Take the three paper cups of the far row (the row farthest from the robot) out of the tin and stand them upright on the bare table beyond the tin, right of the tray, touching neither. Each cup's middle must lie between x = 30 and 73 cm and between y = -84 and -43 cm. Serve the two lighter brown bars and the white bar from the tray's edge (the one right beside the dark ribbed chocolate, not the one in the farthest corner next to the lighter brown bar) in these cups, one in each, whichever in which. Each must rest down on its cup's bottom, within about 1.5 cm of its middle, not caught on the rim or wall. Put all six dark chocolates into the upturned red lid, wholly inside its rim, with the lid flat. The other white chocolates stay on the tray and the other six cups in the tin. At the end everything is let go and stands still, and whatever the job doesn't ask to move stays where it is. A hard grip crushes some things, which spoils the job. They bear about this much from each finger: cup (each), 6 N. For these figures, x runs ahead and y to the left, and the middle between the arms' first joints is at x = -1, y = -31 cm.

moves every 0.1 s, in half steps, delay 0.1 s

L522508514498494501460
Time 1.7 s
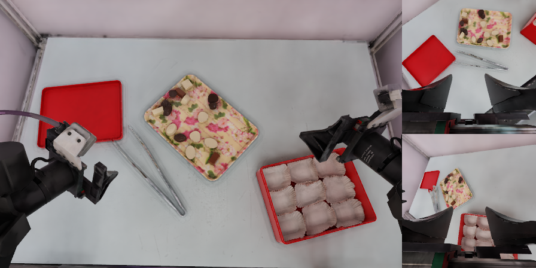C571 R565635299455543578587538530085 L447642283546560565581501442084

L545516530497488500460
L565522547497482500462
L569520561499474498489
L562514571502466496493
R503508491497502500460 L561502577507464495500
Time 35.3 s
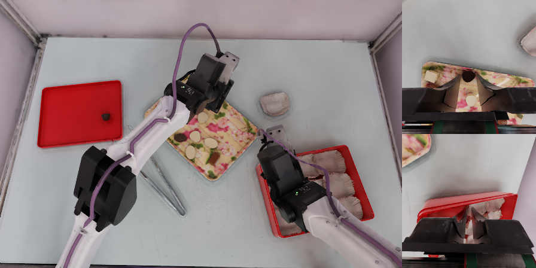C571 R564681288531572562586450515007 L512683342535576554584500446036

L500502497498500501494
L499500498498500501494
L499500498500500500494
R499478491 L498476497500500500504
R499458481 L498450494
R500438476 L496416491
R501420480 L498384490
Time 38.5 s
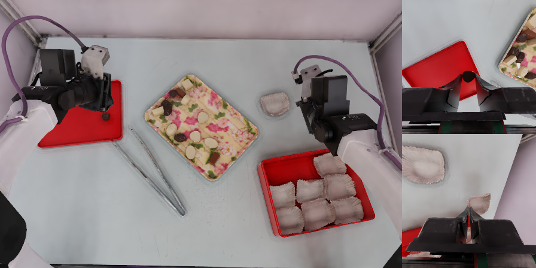C571 R583668319528578556588455517003 L433671335519579558596498471032

R491486543513494505500 L476496507510506500490
R491488536512496504500 L486502508510504500490
R491488533512496504500 L490510507508504501490
R490492531512496504500 L492516506506504501490
R491498528509496503500 L490520507506504501490
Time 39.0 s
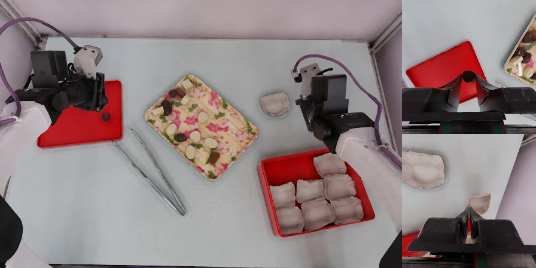C571 R583670322527577558588456517003 L429671336519578560596499472032

R491502526509496503500 L489524508
R490508521508496504500 L487530506
R491506518507496503500 L488526504
R491504516507496503500 L491520501
R493500515505496504500 L493514500
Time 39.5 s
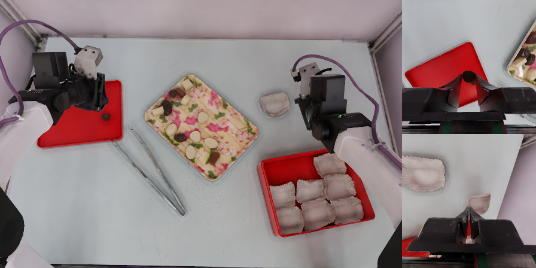C571 R583671323527576559588456517002 L429673338519577560596499472032

R493500515505496504500 L493512500
R492498513504496502500 L494512499
R492498513504496502500 L494512499
R492498513 L493512497
R494496509 L494508499
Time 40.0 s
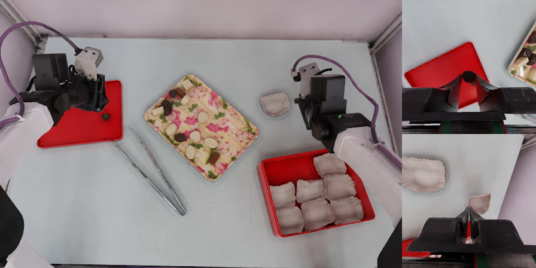C571 R583671324526576560588456517002 L428674338519577561596499471032

R496496508
R497494507
R498494504
R500496503
R500496503
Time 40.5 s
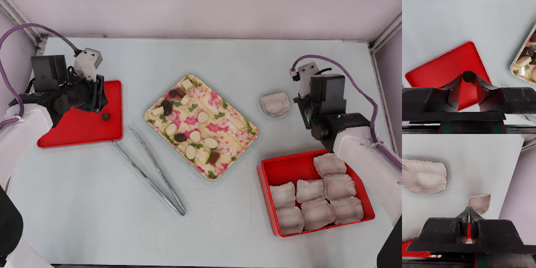C571 R582671325525576561588457518002 L428675338520576562595500470032

R501496502
R500496503
R501496502
R501496502
R501496502
R500496503
R500496503
R501496502
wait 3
R500514500 L504512502
R500526500 L506522505
R500534500 L507528507
R499542496 L506526513
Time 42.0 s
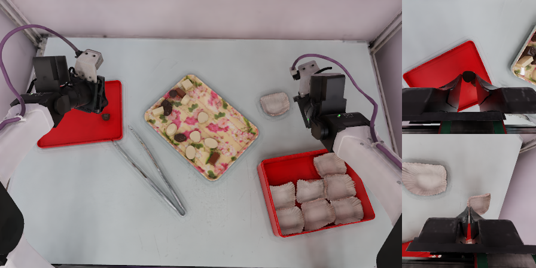C571 R582671326525575562589457517002 L428677338520577560595500470032

R503544491 L503516515
R502542486 L504508519506498501490
R502538486 L504502519506498501490
R501536487 L504502519506498501490
R501538487 L504504519506498501490
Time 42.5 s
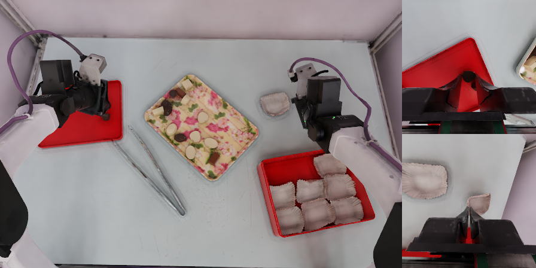C571 R582675327525574562589457517002 L428682338520578559595499470032

R502538486 L505502521507498500490
R502536486 L505496521507498500490
R502528486 L505496518506498501490
R502524486 L505496514
R501522484 L506496513
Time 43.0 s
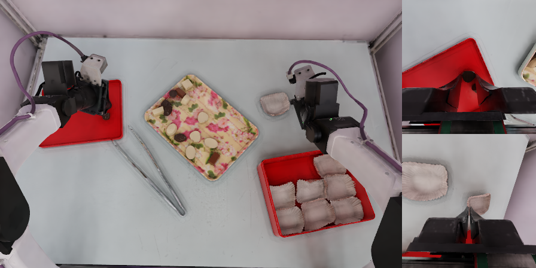C571 R582677327525574563589457517002 L428683339520578560595499470032

R501522484 L506496513
R500522483 L506496513
R501520484 L505496511
R502514489 L501496509
R502506496 L500496507
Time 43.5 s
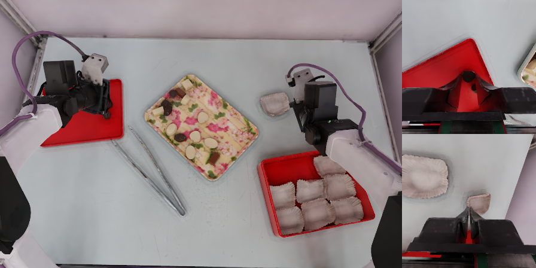C571 R582680325525575561588457517002 L428683340520577561595500470032

L499496506
L499496506
L498496504
L500496503
L498496501
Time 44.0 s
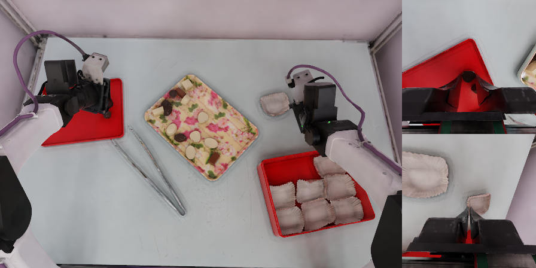C571 R582680325525575561588457517002 L429683340519577561596500470032

L498496501
L498496501
L498496501
L498496501
L498496501
L498496501
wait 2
R500500500500500500522 L499498498500500500514
R500498500500500500522 L499498498500500500511
R500498500500500500517 L499498498500500500509
hold
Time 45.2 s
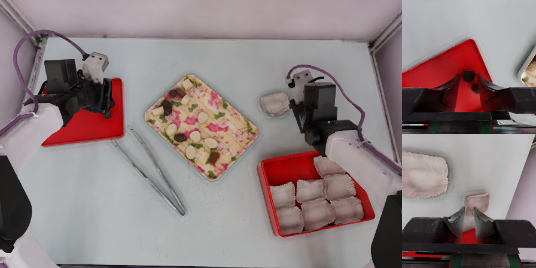C571 R582680325525575561588457517023 L428683341519577561596500471043

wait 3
L497472495
L493446490
L494426487502510503511
L496406491506520505511
L507402493509534509508
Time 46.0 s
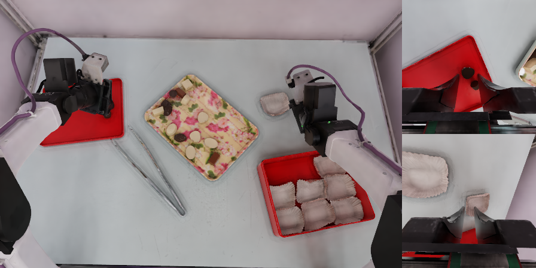C571 R582680325525575561588457517024 L428681339519579558595500470049

L519412489508546511500
L535438480503554515500
L551458475500558514500
L561468472500560514494
L573472476502562513494
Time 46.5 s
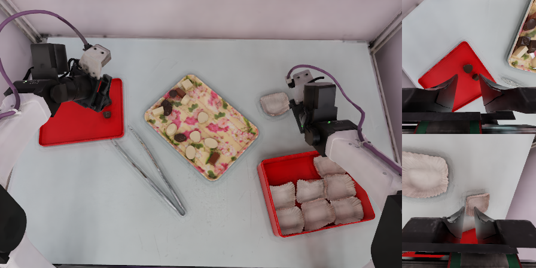C571 R582680325525575561588457517024 L431670338525580555586508449053

R492480499 L574474477502562513495
R484460499 L571476480503562515500
R478432496 L570482481502560513500
R473404499504500499500 L567492478500560514500
R465384488508502497489 L569502476498560514500
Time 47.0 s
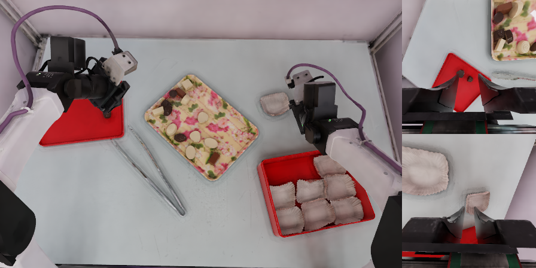C571 R582679324525577558588457519024 L443666335533582546563517424048

R465380474509502496489 L568512475495560513500
R471398445507504495492 L565518474495558513500
R479420424505504497500 L564520473492556513500
R488448430502506496500 L549516476494544509500
R493476417499506496500 L548512478494544509500
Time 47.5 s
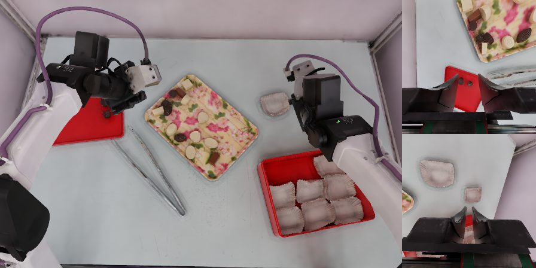C571 R576661319526574563587455518014 L454665333537586535534523409048

R494496411497506495500 L547514477494544509500
R495506416497504495500 L544512479493540507500
R494498414 L549516476493542507500
R495490416505504497500 L549518473492544510500
R496492425505504497500 L543518475491540509500
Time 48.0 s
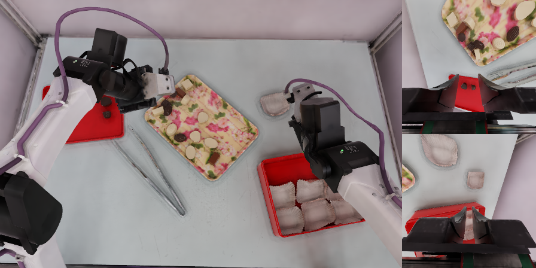C571 R575661302528574561586453518014 L462665332538589526510525404048

R498500423505504497500 L546520475492542510500
R501508428504506495500 L545522474492542510500
R504516432502506496500 L539520475492538510500
R504518443502506496500 L537522476492538510500
R507516458503506498500 L533524477492536510500
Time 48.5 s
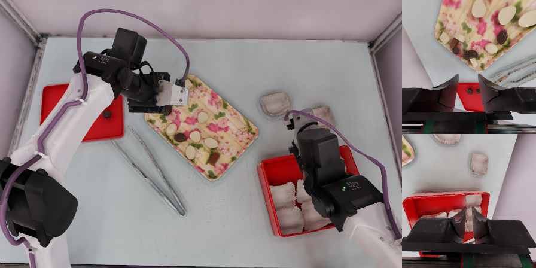C571 R574662290529573561585451518014 L470666331538591519489524404048

R509518464503506498500 L528526478492532510500
R507518471505504497500 L524526478492528510500
R504512488506504498500 L518526480492526510500
R503508500509502499500 L513526484492524510500
R504508509509504499500 L510528483492522510500
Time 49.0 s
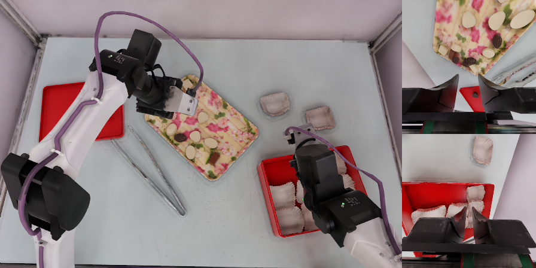C571 R576666283531574560585450518014 L475668330536592513473523407048

R507512510507504500500 L510530483492522510500
R510514508506504498500 L509532482491522509500
R510516508 L510528483493520507500
R509514503 L506522484493514505500
R509510503 L501518484493510505500
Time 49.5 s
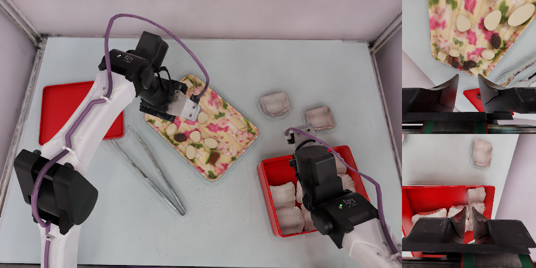C571 R576668284531572562585450516014 L477670329534594509463522410048

R507506503 L501514484493508505500
R506506501 L501514484493506505500
R507508500 L501514484492506503500
R507508500 L501514487494504502500
R506506498 L500512490
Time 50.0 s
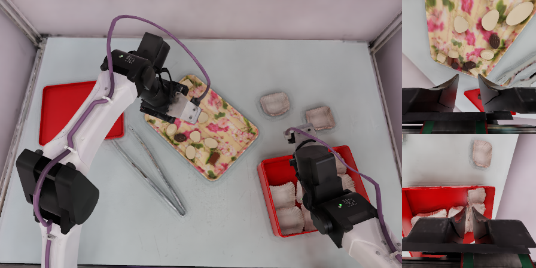C571 R576668285531572562585450515014 L477671329533594507460521411048

R504504499 L501506494
L501504494
L500504497
L500504497
L500504497
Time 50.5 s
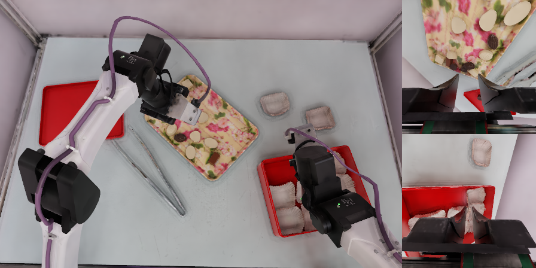C571 R577669285532571562585449515014 L477672328533594506459520411048

L500502497
L500504497
L499504496
L499504496
L499502496
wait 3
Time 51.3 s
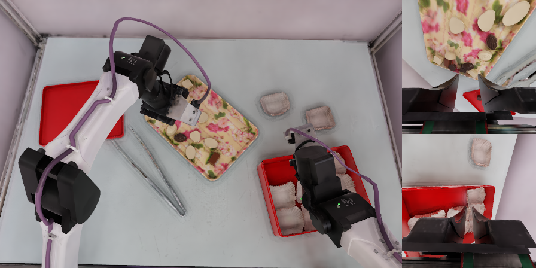C571 R577669285532571562585449515014 L477673328532594505459519411048

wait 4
R508516504500496500500
R514530510500490500500
R519542516500486500500
R514542527501482502500
R502532538505482504500 L504514502500496500500
R495522542507486507500 L506528505501492502500
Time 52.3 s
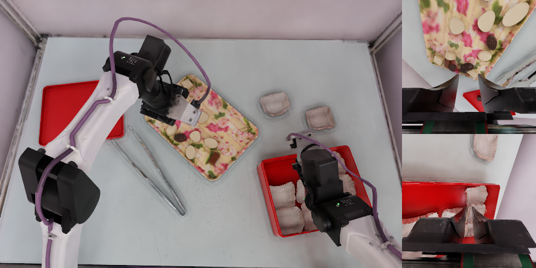C571 R582677284533573560583447519014 L477673328533594505459519411048

R492512537507488507500 L508534504500492503500
R492506530507492507500 L510536508501494502500
R492504523507494507500 L512532514503494500500
R493504517506494505500 L508538511
R493506515505494507500 L505538511
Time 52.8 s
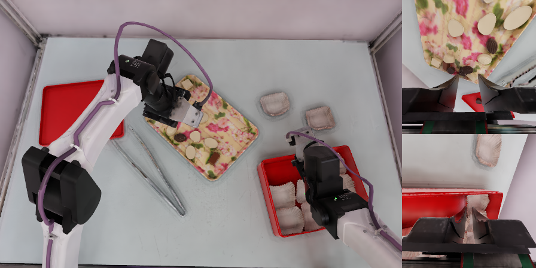C571 R583680288530572562582447521014 L478676327533594505460518410048

R494504512503496505500 L504538509
R494504512503496505500 L505538511
R494504512503496505500 L506540508
R495504511503496505500 L506538508
R494502509503496505500 L505534507
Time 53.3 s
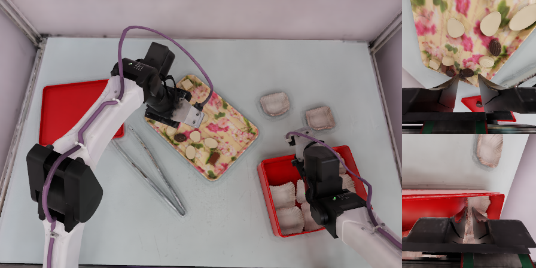C571 R583681289530572563582447521014 L479679328533594505461518410048

R492500510503496505500 L505526507
R491498509503496505500 L503522505
R491498509503496505500 L503520505
R491498509503496505500 L501520504
R493500507503496505500 L501520504
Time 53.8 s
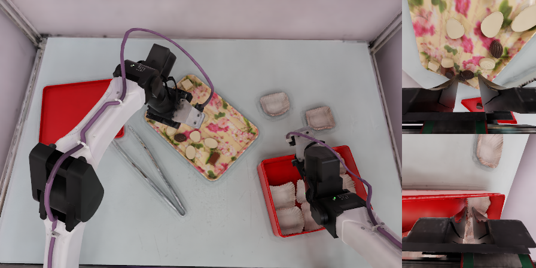C571 R583682289529572563582448521014 L479681328533594505461519410048

R495500506 L501518504
R497500502 L500514503
L498506504
L497500502
L495498503
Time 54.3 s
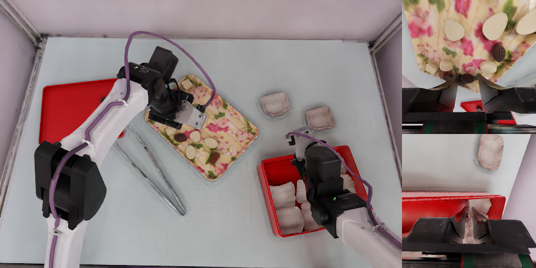C571 R582682290527572564583449522014 L480683329533594505462518409048

L497498502
hold
hold
hold
R500498500500500500492 L500498500500500500482
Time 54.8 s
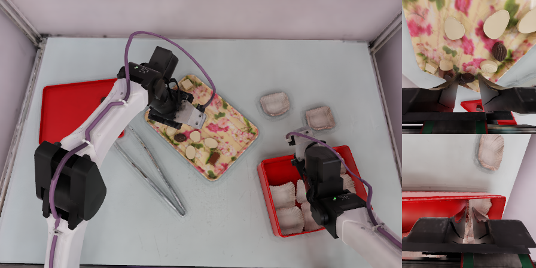C571 R582682290527572564583449522014 L479683329532595506462518409048

R500498500500500500492 L499498498500500500482
L499498498500500500487
L499498498500500500494
L499498498500500500494
L499498498500500500494
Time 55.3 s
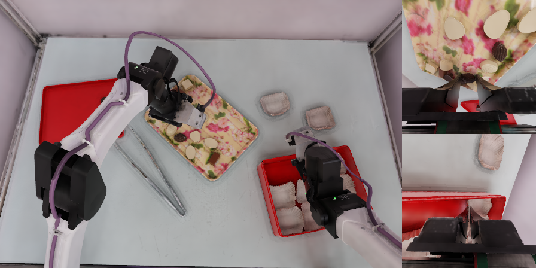C571 R582682290527572564583449522002 L479683329532595506462518409036

R498476490 L499472498500500500504
R493454480 L496446498
R493428473 L493414497500494500500
R492412471 L492384503500486497500
R490410475 L466392500499474498490
R490412475 L439416489494462499490
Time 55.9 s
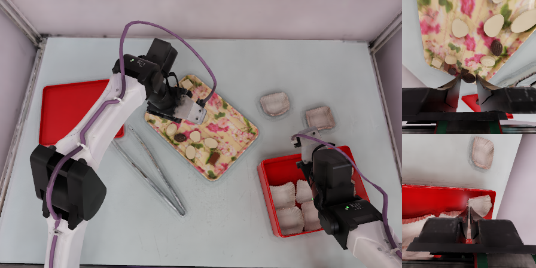C571 R582670287525570567583449522002 L480672330533594508466520408036

R496440476493504497500 L435452480490466500490
R513456501492506499500 L414458482490462500490
R528468529492506499500 L407456489494460499490
R527472539493506500500 L423458490499464498490
R534480556496504501500 L425460494500464497490
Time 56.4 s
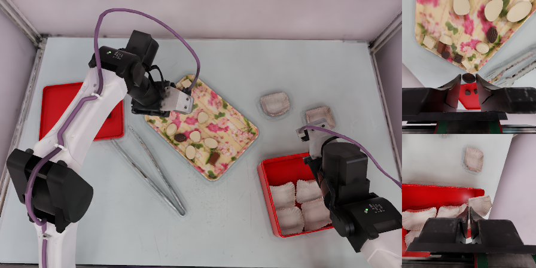C571 R583661288527571565584449520002 L467670326530595506484511402036

R535490561 L427460500502464496490
R536494565497500502500 L432464504505466497490
R541492576 L426466505505464497490
R539486587503498505500 L420466504505462497490
R536482590505496504500 L427466504505464497490
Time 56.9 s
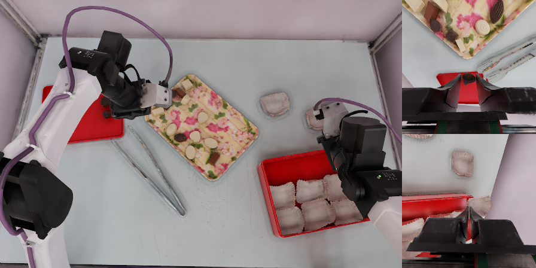C571 R591661297529574561585451519002 L454670324528596507505506400036

R538484593506498505500 L423466505505464497490
R537488591505496504500 L422468503503462498490
R535488588505498504500 L426470503503464498490
R537496589505498504500 L421472502504462499490
R539502587505498504500 L417476499504462499490
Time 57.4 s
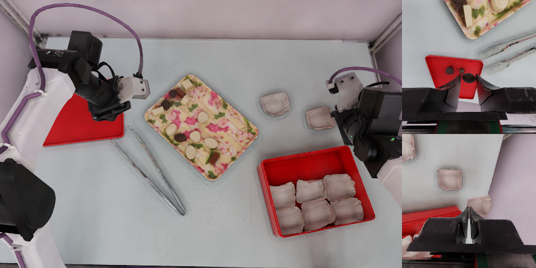C571 R600660312528574560586452518002 L440670323526596509527502404036

R535504578505498504500 L427474500504466499490
R529516565 L430480505504466499490
R521522554505498504500 L439484506504470499490
R514524549505498504500 L447490505504472499490
R512520545505498504500 L452492504504476499490
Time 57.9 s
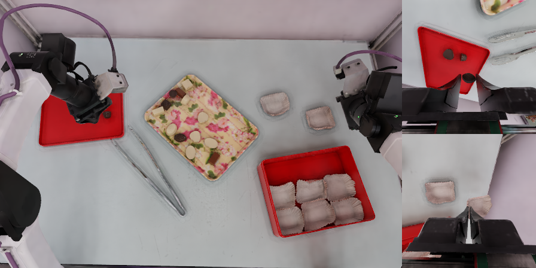C571 R606665322528576559587454518002 L427671322524596512546499411036

R510510539507498503500 L463492504506482501490
R506504533508498501500 L473494507506484501490
R503502529508498501500 L481496508506486501490
R501506526507500500500 L485496510507486500490
R503512522506500501500 L484498511507486500490
